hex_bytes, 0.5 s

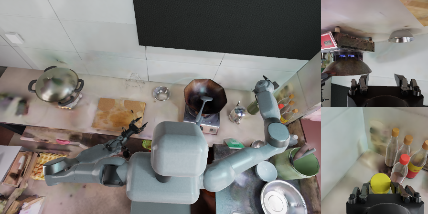R 780 1098 660, 53 80 28, 45 1 -89, 47. L -119 1181 514, 66 17 73, -74 0 67, 62. Camera 1368, 0 88 47, 100 0 0

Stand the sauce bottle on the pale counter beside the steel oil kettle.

74D8828D47D87E5840F9A8008008008008008004DE
